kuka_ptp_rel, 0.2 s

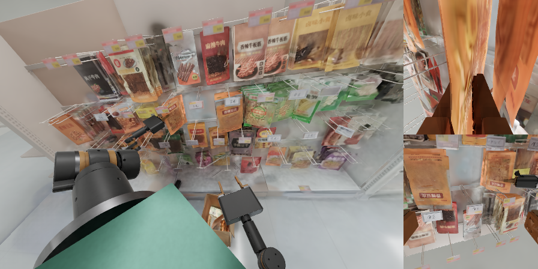R joints 111 -126 43 59 76 -9 -93, 378 270 799, 45 89 5, -89 46 -1, 72. L joints -64 -50 50 -82 14 -43 115, 436 844 910, 99 -4 9, 4 100 -1, 4. Base. Head 49 43. Camera 126 40 1356, 45 64 -62, 73 -66 -16

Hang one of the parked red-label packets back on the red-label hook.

L: PTP_REL {A1 2.83, A2 4.82, A3 -0.06, A4 5.60, A5 -1.76, A6 -8.79, A7 -3.35}
L: GRIP(0.8)
